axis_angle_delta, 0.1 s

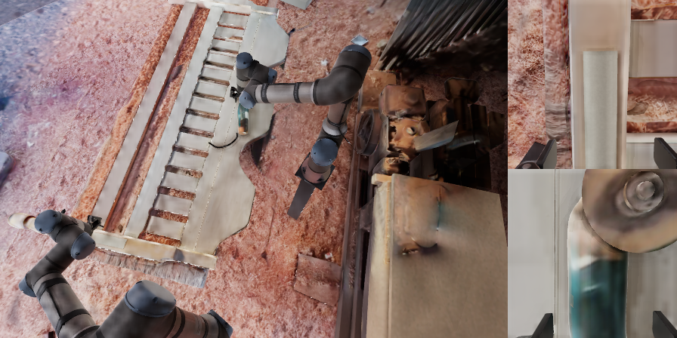R 508 -592 213, 4 -2 -100, -91 -42 -3, 88. L 620 355 230, 2 -3 -100, 37 -93 3, 87. Camera -63 185 1407, 23 -36 -90, -84 -55 0

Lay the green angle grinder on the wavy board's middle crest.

right position: -0.2 0.1 2.5; rotation: -0.23 0.96 -0.15 0.1; gripper: 8.7
left position: 0.0 0.0 0.0; rotation: 0.03 0.95 0.31 0.1; gripper: 8.7
